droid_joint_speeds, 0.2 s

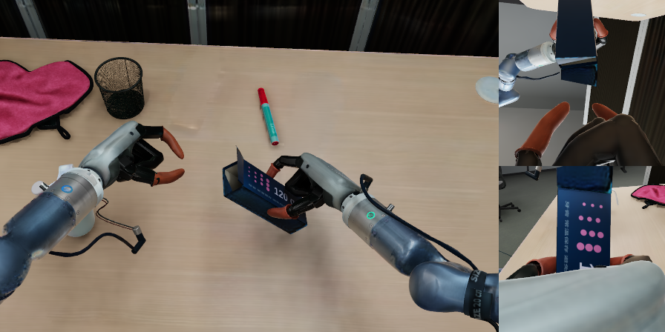R joints 33 -100 28 -77 -72 29 10, 409 -39 127, -15 93 -32, 99 13 -11, 52, tips -7 92 124, -17 135 144, -21 86 87, -36 86 75, -51 88 65. L joints -40 -80 -18 -110 39 55 -4, 406 101 217, 13 -99 -11, 99 14 -9, 22, tips 24 92 113, 46 115 136, 40 78 83, 51 81 67, 66 79 55. Camera -1 -2 861, 54 0 -84, 4 -100 2

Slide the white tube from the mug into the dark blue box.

[0.09, 0.07, 0.00, -0.06, 0.31, -0.07, -0.25, 0.51, 0.000, 0.000, 0.000, 0.000, 0.000, 0.000, 0.000, 0.000, 0.000, 0.000, 0.000, 0.000, 0.000, 0.000, 0.000, -0.28, 0.52, 0.15, -0.35, -0.61, 0.13, 0.53, 0.77, 0.000, 0.000, 0.000, 0.000, 0.000, 0.000, 0.000, 0.000, 0.000, 0.000, 0.000, 0.000, 0.000, 0.000, 0.000]
